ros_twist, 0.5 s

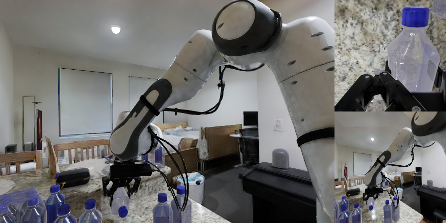R 600 109 113, 17 5 -98, 33 94 10, 57. Camera 30 413 444, 71 -70 1, -70 -71 -2

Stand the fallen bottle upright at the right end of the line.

twist: {linear: {x: 0.002, y: 0.000, z: 0.000}, angular: {x: 0.00, y: 0.00, z: 0.00}}
gripper: {position: 0.017}
